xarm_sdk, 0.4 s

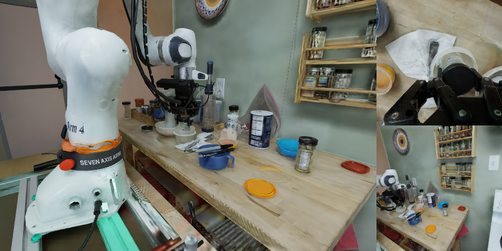R 365 152 95, -2 0 -100, -35 94 0, 50. Camera -90 -485 308, 57 77 -28, 80 -60 0
arm.set_servo_cartesian([364.7, 151.9, 95.0, 179.9, -0.9, -159.6])
arm.set_gripper_position(485)

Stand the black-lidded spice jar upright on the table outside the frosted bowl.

arm.set_servo_cartesian([345.5, 165.1, 191.3, 179.8, -0.3, -160.0])
arm.set_gripper_position(97)
